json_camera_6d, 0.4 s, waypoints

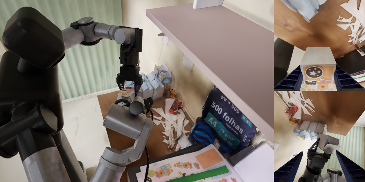R -9 56 773, 8 -5 100, -93 35 9, 86. L -36 20 917, 1 93 37, 94 12 -32, 62. Camera 816, 0 -72 -69
{"right": {"position": [-0.009, 0.056, 0.773], "rotation": [0.354, 0.935, 0.017, -0.932, 0.351, 0.089], "gripper": 0.086}, "left": {"position": [-0.036, 0.020, 0.917], "rotation": [0.343, -0.345, 0.873, 0.939, 0.119, -0.322], "gripper": 0.062}}

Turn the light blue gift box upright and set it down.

{"right": {"position": [-0.014, 0.053, 0.774], "rotation": [0.278, 0.959, 0.055, -0.958, 0.273, 0.090], "gripper": 0.086}, "left": {"position": [-0.033, 0.018, 0.911], "rotation": [0.277, -0.325, 0.904, 0.961, 0.089, -0.263], "gripper": 0.060}}
